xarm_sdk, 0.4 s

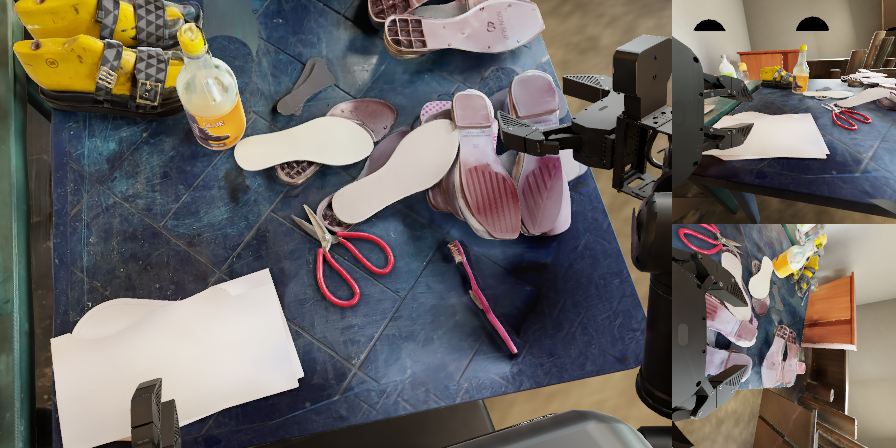R 481 -343 166, 78 21 -59, 25 -97 -2, 108. L 237 234 104, 86 0 -52, -52 1 -86, 44. Camera 156 25 807, 32 -9 -94, -28 -96 0
right.set_servo_cartesian([481.4, -343.0, 166.4, -177.9, -53.6, 12.6])
right.set_gripper_position(850)
left.set_servo_cartesian([237.5, 234.3, 104.0, -121.2, 0.4, -90.1])
left.set_gripper_position(346)

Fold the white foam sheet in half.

left.set_servo_cartesian([245.1, 235.0, 112.7, -120.1, 0.2, -90.3])
left.set_gripper_position(354)
